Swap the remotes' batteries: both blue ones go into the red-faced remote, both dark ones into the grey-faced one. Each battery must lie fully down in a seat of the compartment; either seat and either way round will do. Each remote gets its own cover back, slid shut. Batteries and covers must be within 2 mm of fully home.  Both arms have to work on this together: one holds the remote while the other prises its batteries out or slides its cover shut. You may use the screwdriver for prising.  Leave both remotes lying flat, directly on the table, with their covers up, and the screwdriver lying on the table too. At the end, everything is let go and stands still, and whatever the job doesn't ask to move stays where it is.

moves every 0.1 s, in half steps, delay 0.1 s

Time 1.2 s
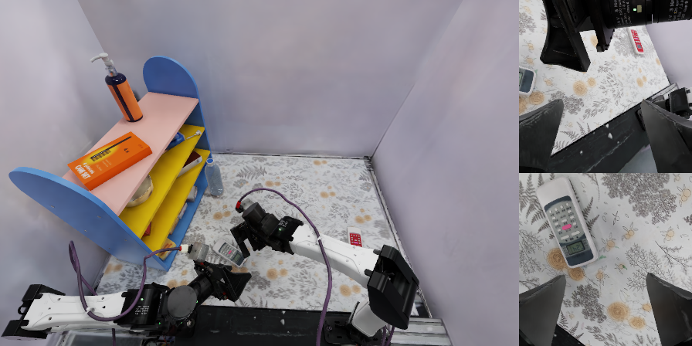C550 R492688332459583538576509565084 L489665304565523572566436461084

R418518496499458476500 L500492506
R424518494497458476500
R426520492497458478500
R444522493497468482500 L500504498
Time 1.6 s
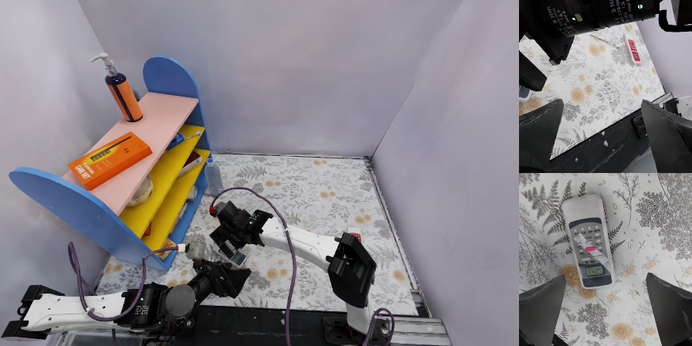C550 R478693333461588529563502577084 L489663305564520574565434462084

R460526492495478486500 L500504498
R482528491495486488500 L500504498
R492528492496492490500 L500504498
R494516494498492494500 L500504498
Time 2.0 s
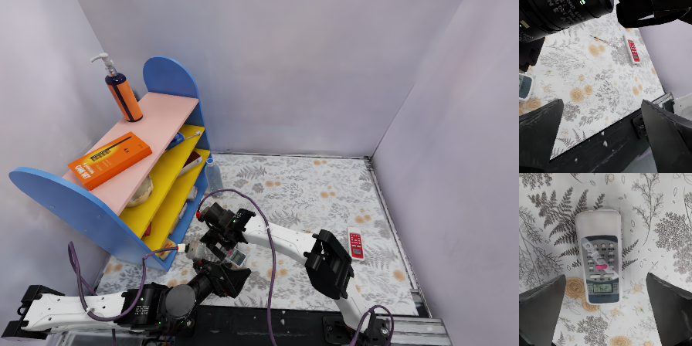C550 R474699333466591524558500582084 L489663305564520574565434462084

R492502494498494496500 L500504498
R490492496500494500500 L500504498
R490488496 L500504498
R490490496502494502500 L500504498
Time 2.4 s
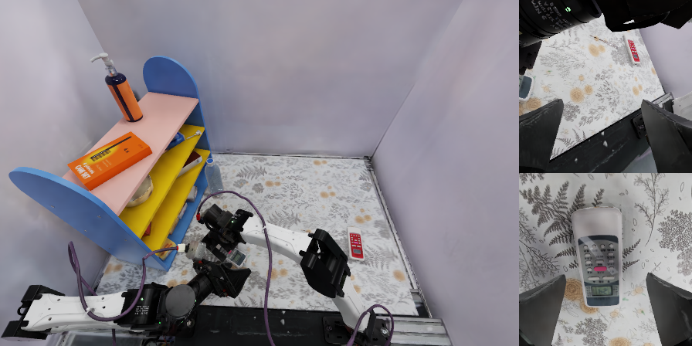C550 R474701333467592523558500582084 L489663305564520574565434462084

R490490496502494502500 L500504498
R490490496 L500504498
R492490496 L500504498
R496494498 L500504498
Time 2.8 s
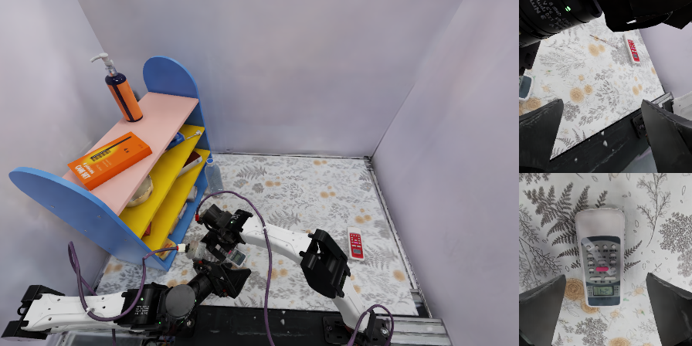C550 R473700332466591523556500583084 L489663305564521574565434462084

L500504498
hold
hold
hold
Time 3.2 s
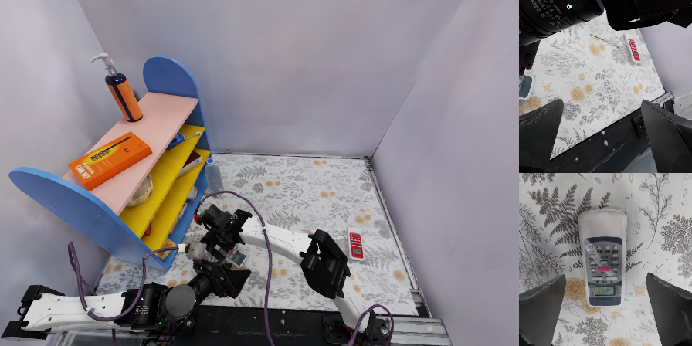C550 R473700332466591523555500583084 L489663305564521574565434462084

hold
R496512502
R492524504
R490534504500498502500
R488542505
R488542505
R494536502
R498538500
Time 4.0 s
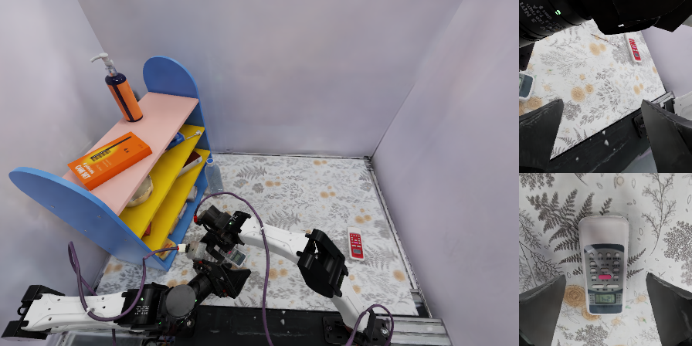C550 R471703333465591523555500584084 L489663305564521574565434462084

R498538500
R500540498
R500542498500498498500
R500540498
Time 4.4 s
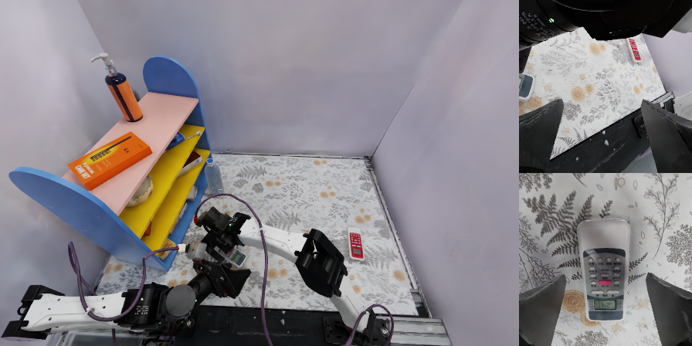C550 R471705333465591523555500584084 L489663305564521574565434462084

R500534498
R500530496
R502526496
R502524496
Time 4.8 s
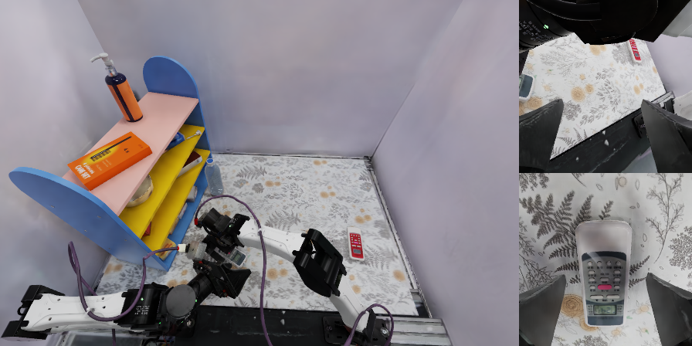C550 R471707333465591522554500584084 L489663305564521574565434462084

R502524496
R502522498
R502518498
R500512500
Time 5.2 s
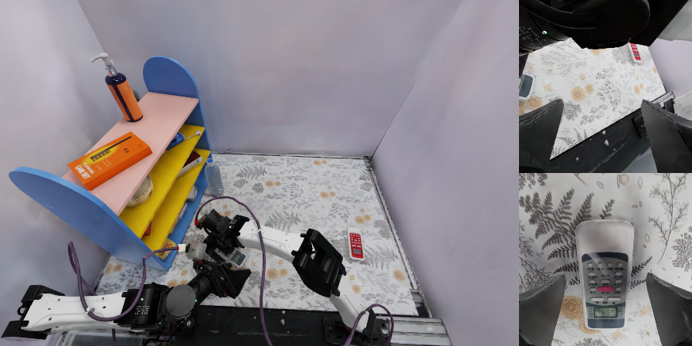C550 R471709332466591522554500584084 L489663305564521574565434462084

R500506500
hold
hold
hold
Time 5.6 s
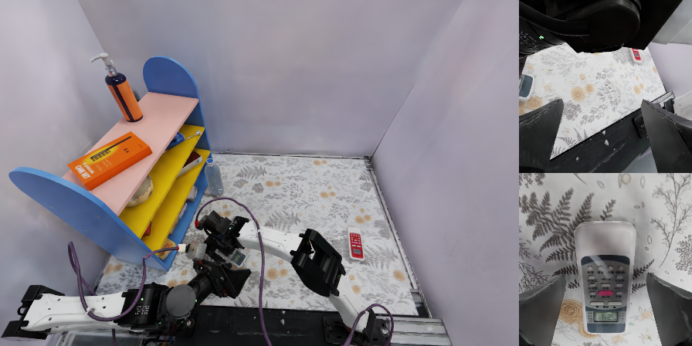C550 R471710332465591522554500584084 L489663305564521574565434462084

hold
R500500500500500498460
R500498500500502498460
R500498500500502498467
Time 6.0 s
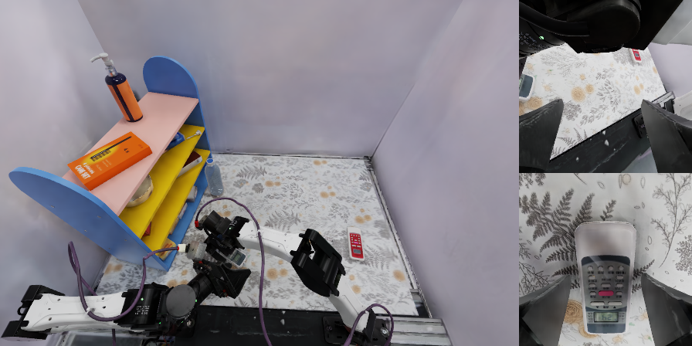C550 R471710332465591522554500584054 L489663305564521574565434462084

R500498500500500498486
R500498500498500500486
R500498500498500500486
R498482500500500502490 L514496509495498484500
R498466502504500506490 L529492519491494470500
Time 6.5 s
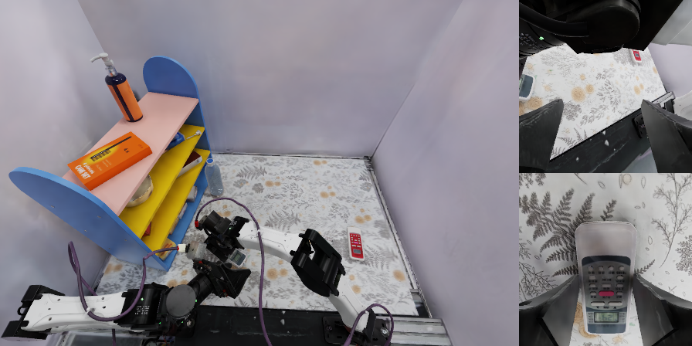C550 R471710332465591522554500584055 L489664305564521574565434462084

R496450504506502508490 L539494526488492461500
R492434504507502512490 L546488530486492453500
R490418506509500516490 L547482528488492451500
R488402507511500519490 L547476526487494449500
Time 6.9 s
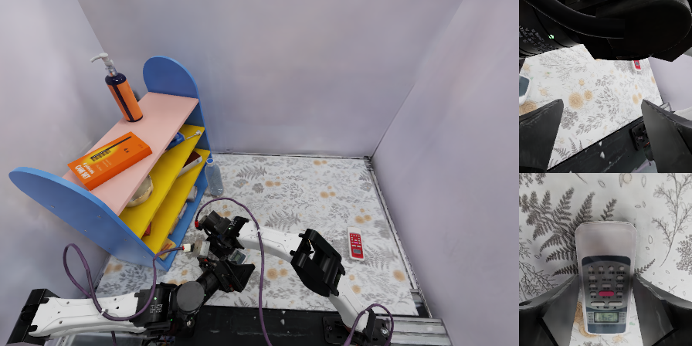C550 R472710332466591522554500584055 L492669309561520577562428470084

R482386509513500525490 L545472524489494448500
R477378511513500529490 L543470524489494446500
R493386518502508544490 L541466524491494446500
R511396525491516555490 L539464524491494446500
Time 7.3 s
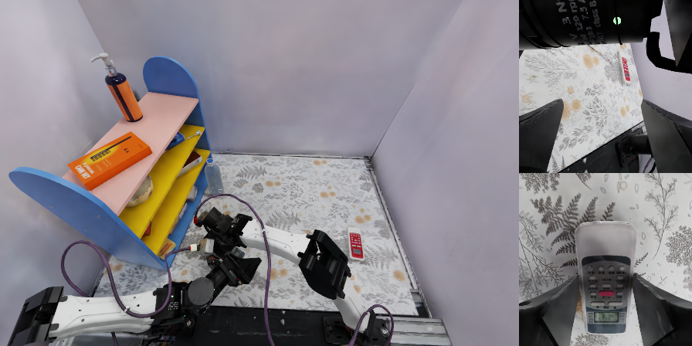C550 R470700332460588524553501585055 L498673314558515580551417479084

R538410536479522565490 L539464526491494446500
R555416551473530569490 L537464526491492446500
R555418557472532575490 L537464528491492446500
R548418550472530579490 L537464528493492444500
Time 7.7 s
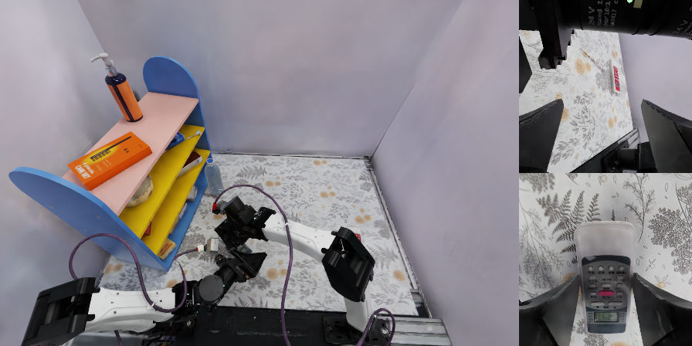C550 R482695338444581520563525574055 L503676318556512582541410486084

R546416542472528581490 L536464532493490444500
R548412542472528583490 L534462532493488442500
R552412544474528583490 L536460536491486440500
R554412543476526581490 L540458540491484436500
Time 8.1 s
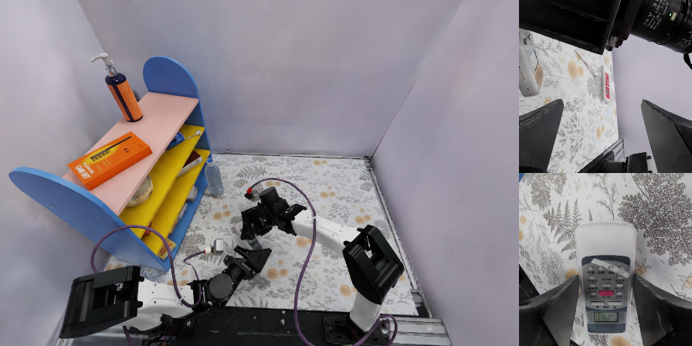C550 R495693344427565520564555553055 L508681322552510585529404494084

R550414540480522575490 L550460544491486440500
R544412534483520571490 L554466543491490446500
R542410530487516569490 L551458558496492456500
R543410526489516567490 L545452570500492464500
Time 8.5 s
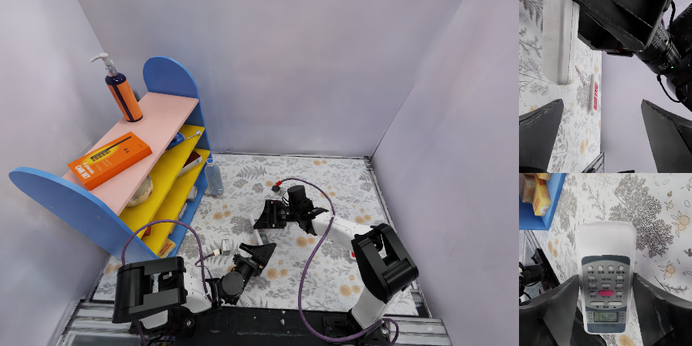C550 R504691350417550525555576534055 L513684327548508587516401500084

R549414526491516563490 L533450554503496472500
R551422526491516559490 L525456529505502480500
R549430522491514555490 L518464505503506484500
R545438518490512551490 L518466501503506486500
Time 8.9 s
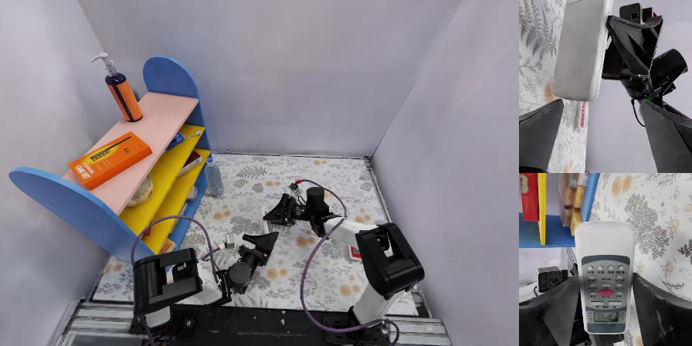C550 R513685356410529534536592518055 L516682335543505590508400502084

R543448514490510547490 L516468501503506488500
R545452510490510545490 L516468501503506488500
R547450510492512542490 L514470503503506488500
R549452510492512542490 L510476504504504490500
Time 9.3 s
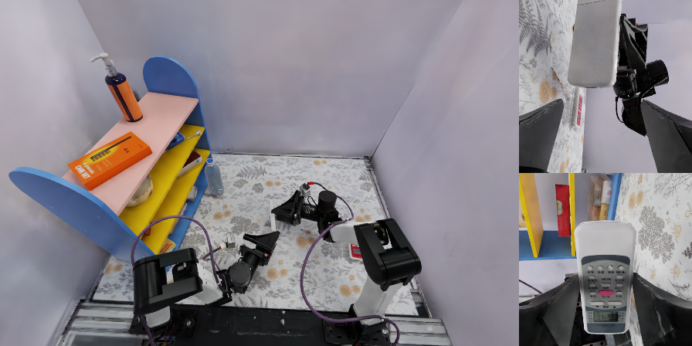C550 R520683359410516540519598505055 L518680334545503589505400501084

R549460510492512538490 L504484502502502494500
R549468510490512535490 L502492500
R536470502495508526490
R524468495503504518490
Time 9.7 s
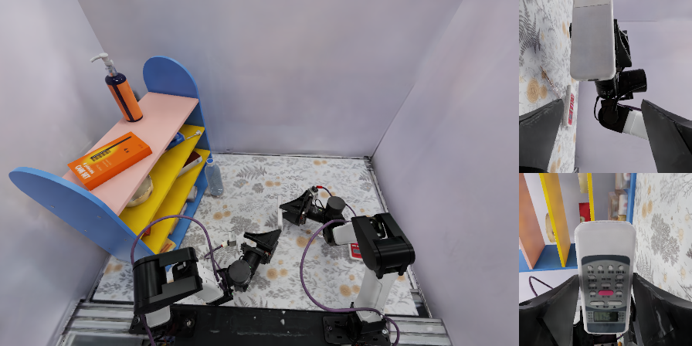C550 R526683362412507546505600494055 L518679335546501589502400500084

R512468491508500510490
R508472490508500506490
R510478490508500506490
R510478490506500504490
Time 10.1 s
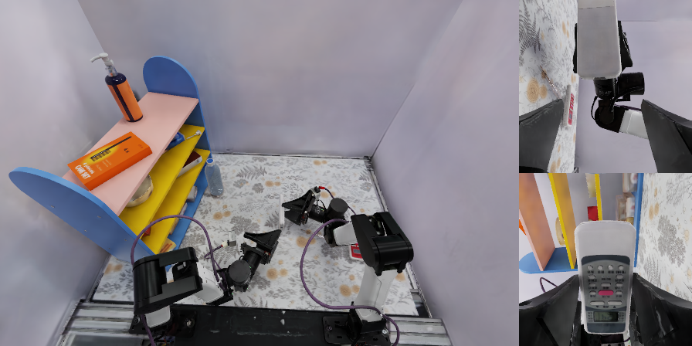C550 R527681362412504547502600494055 L518679335546501589502400500084

R508480492508500504490
R506482496508500502490
R504482498508500502490
R502484498
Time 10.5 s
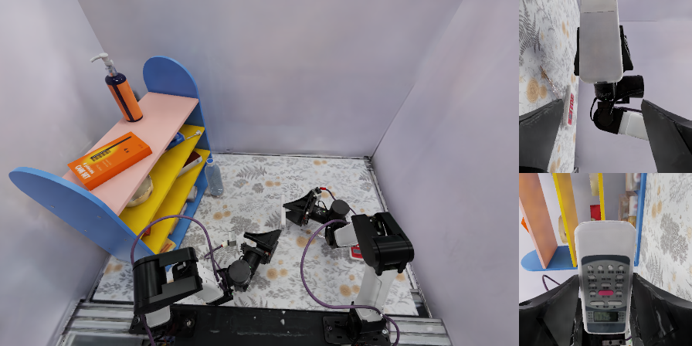C550 R527680361412502547500600496055 L518679335546501589502400500084

R502488500
R500494500
hold
hold
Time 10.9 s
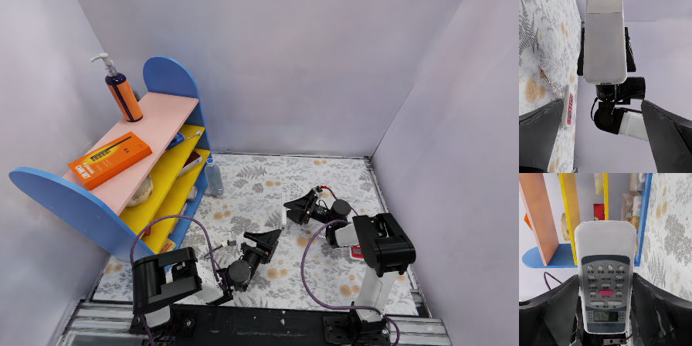C550 R528678361412500547500600499055 L518678335546501589501400500084

R500504502
R500504502
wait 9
L509500514
L517502527496502500500
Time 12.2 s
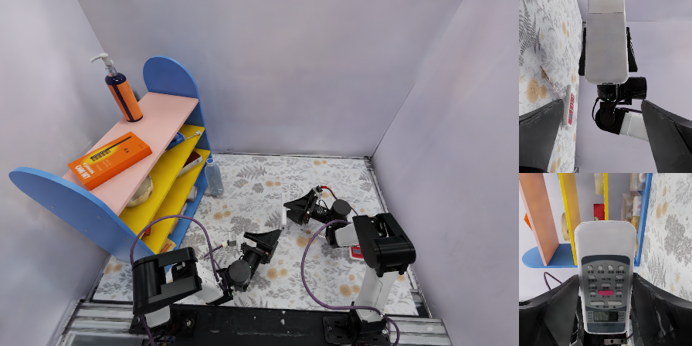C550 R528678361412500547500600499055 L518678335546501589502400500084

L522502539
L520510541494502504500
L518522531494504506500
L517528523494504506500
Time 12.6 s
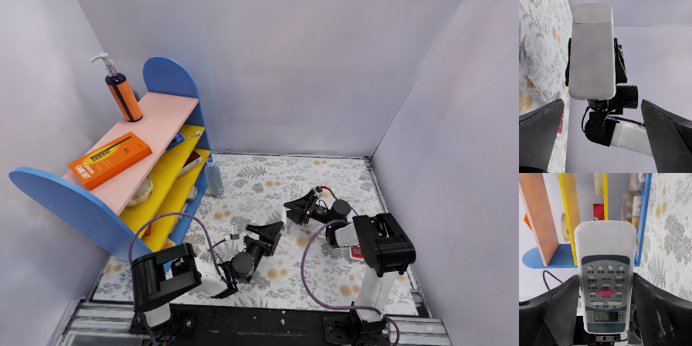C550 R528678361412501547500600498055 L521674341545499589498400500084

L515530519494504506500
L513526517494504506500
L511522517496502504500
L509520518496502504500
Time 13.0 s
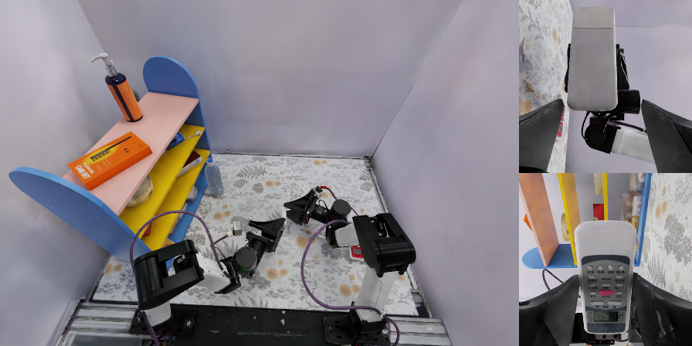C550 R528678361412501547500600498055 L523675344546500589499400501084

L509522518496502504500
L507524512496502506500
L506524508496502506500
L504526504496502506500
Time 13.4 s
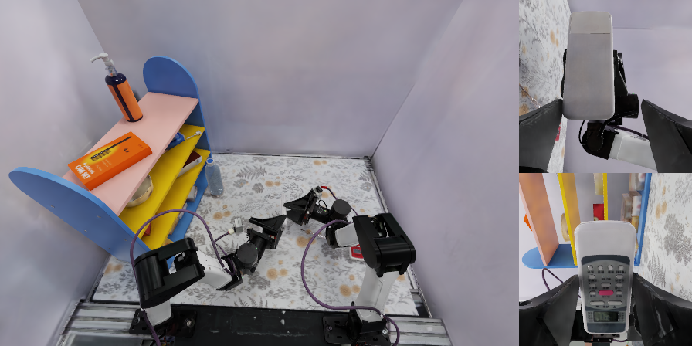C550 R528678361412501547500600498055 L523674346545500589498400501084

L504526502496502504500
L504524502496502504500
L504524502
L502520502
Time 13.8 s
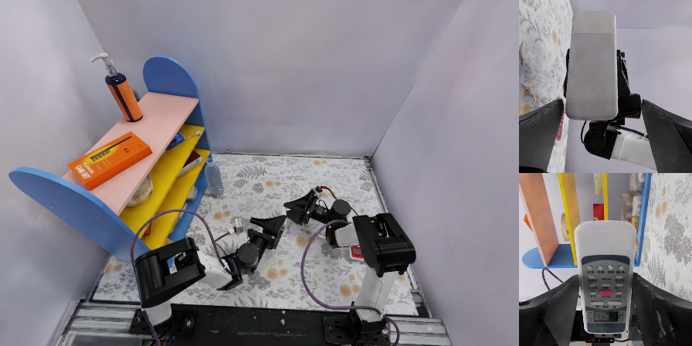C550 R528678361412501547500600498055 L524676346546502589500400502084

L500512502
hold
hold
hold
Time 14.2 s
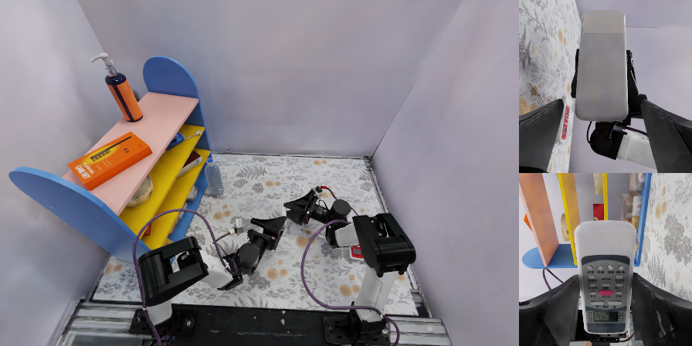C550 R528678361412501547500600498055 L524678346546503589501400503084

hold
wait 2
L500498500500500500460
L500498500500500500460
L500498500500500500468
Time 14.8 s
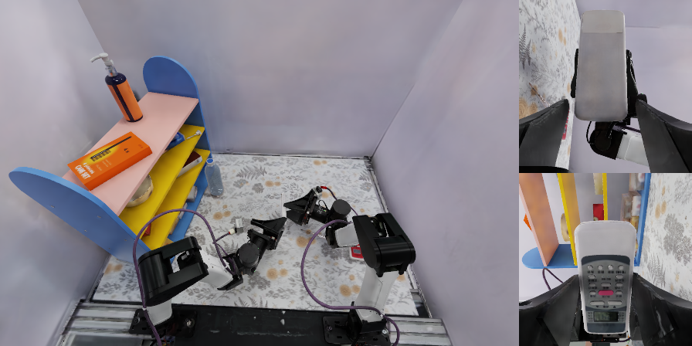C550 R528678361412501547500600497055 L524678346546503589501400503053

L500498500502500500487
L500498500502500500487
L500498500502500500487
R500498500500500500530
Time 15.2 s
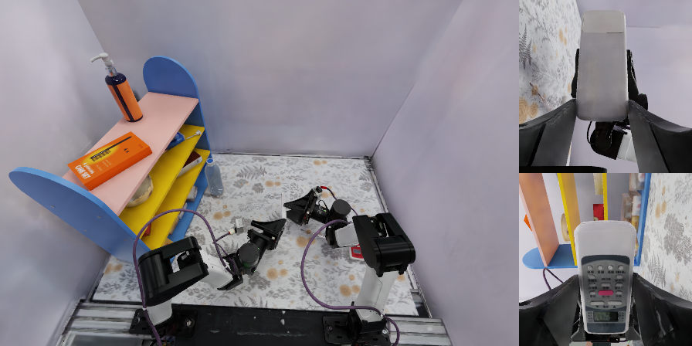C550 R528678361412501547500600497055 L524678346546503589501400503053

R500498500500500500530
R500498500500500500526
L500494500
L500492500
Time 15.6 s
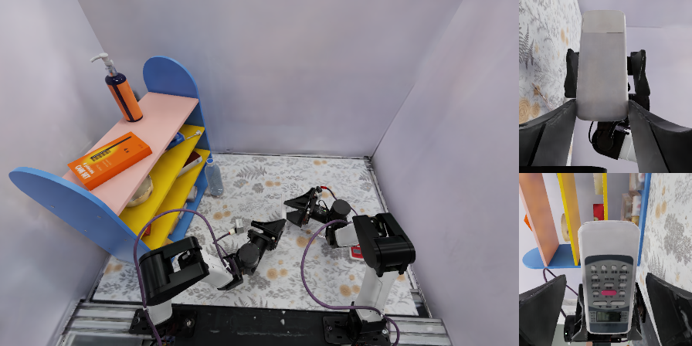C550 R528678361412501547500600497083 L524679346546504589502400504053

L500492500
L500492500
R527498481502496500500 L500492500
R554498461502494500500 L500492500
R580504448500498498500 L500494500
R587508436498498498500 L500496500
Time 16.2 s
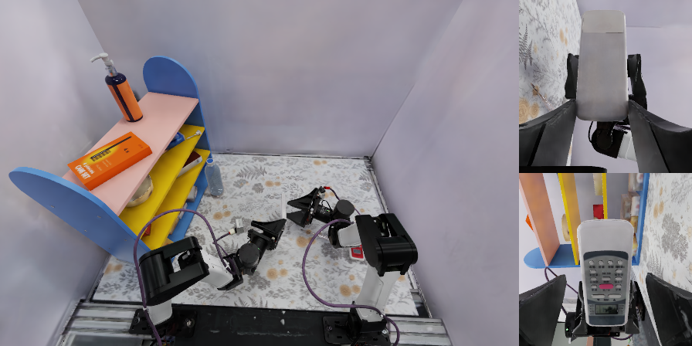C550 R533679361412502548500600496083 L524678346546503589501400503053

R553506439496496494500 L495504478513510523490
R523506447493496488500 L490514456526518549490
R498508454491494484496 L483524439535526566490
R490514456487496481500 L478522427540528572490
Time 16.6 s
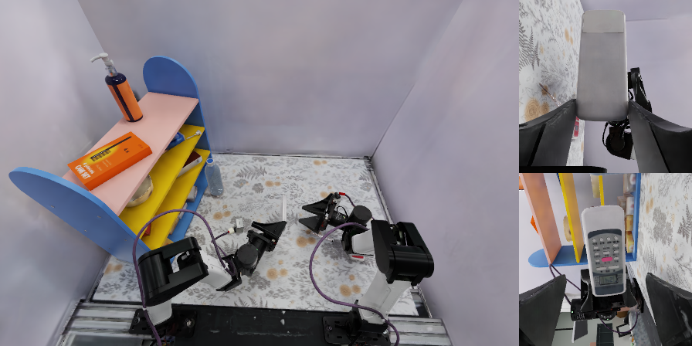C550 R543678355414505551503600494083 L522681343550505586518402495053

R488526461481498481494 L480518425542530572490
R486536463477500481500 L484524421540532574490
R484540465477502481495 L482536421538532576490
R484538465477502479500 L478546421538530580490
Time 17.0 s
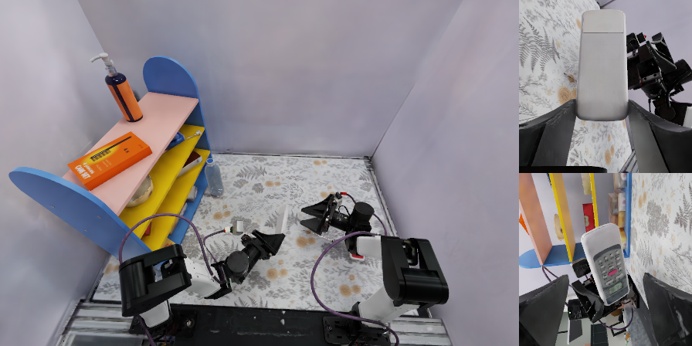C550 R543678352415515551511599490077 L520680333560505580544414472053

R486536467477504479494 L474556421536530584490
R486532467479504479500 L472560423536528586490
R487530471481504479495 L468560425536528586490
R489528473481502479500 L466564428536528586490
